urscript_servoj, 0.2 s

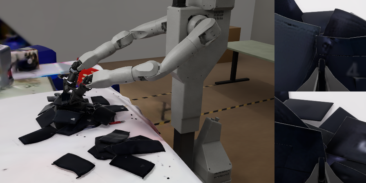R joints -66 -41 90 45 -77 -28 18, 822 -369 178, 54 26 -80, 35 -94 -7, 9. L joints 52 -4 -57 -36 79 27 -25, 811 -150 171, 58 -30 -76, -9 -95 30, 9. Torso joints -205. Base. Camera 1031 1758 935, -32 -88 -34, -94 35 0
servoj([-1.1468, -0.7080, 1.5730, 0.7862, -1.3387, -0.4925, 0.3131]) # right
rq_move(230) # right
servoj([0.9065, -0.0699, -1.0026, -0.6262, 1.3704, 0.4778, -0.4381]) # left
rq_move(229) # left
set_torso([-0.205])
set_base([0.000, 0.000, 0.0000])

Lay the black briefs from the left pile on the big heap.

servoj([-1.1311, -0.6877, 1.5494, 0.7474, -1.3166, -0.4935, 0.3283]) # right
rq_move(255) # right
servoj([0.9222, -0.0869, -1.0080, -0.5800, 1.3643, 0.4729, -0.4110]) # left
rq_move(255) # left
set_base([0.000, 0.000, 0.0001])
